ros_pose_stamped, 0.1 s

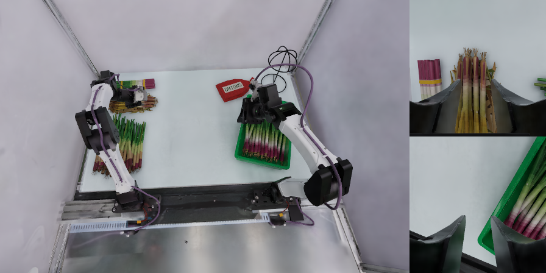R 299 -166 192, 54 37 -75, 17 -93 -34, 34. L 486 303 111, 31 -69 -65, -90 0 -43, 41. Camera -169 13 963, 45 -1 -89, -5 -100 -1
right_pose: {position: {x: 0.2988, y: -0.1659, z: 0.1921}, orientation: {x: -0.935, y: -0.028, z: -0.297, w: 0.191}}
right_gripper: {position: 0.0343}
left_pose: {position: {x: 0.4856, y: 0.3027, z: 0.1106}, orientation: {x: 0.582, y: -0.697, z: 0.402, w: 0.114}}
left_gripper: {position: 0.0412}

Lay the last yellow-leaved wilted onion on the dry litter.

right_pose: {position: {x: 0.2987, y: -0.1659, z: 0.1919}, orientation: {x: -0.936, y: -0.028, z: -0.296, w: 0.191}}
left_pose: {position: {x: 0.4670, y: 0.2708, z: 0.1481}, orientation: {x: 0.585, y: -0.698, z: 0.403, w: 0.089}}
left_gripper: {position: 0.0415}
